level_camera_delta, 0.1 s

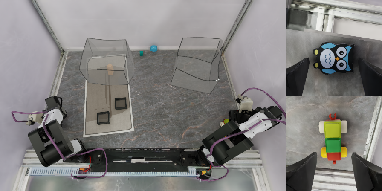R 465 875 314, -6 87 48, 99 1 10, 61. L -507 941 319, -68 72 -13, -16 2 99, 84. Camera 966, -1 87 49, 100 1 0

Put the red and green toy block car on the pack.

R503527508502497498499 L500500500500500500501
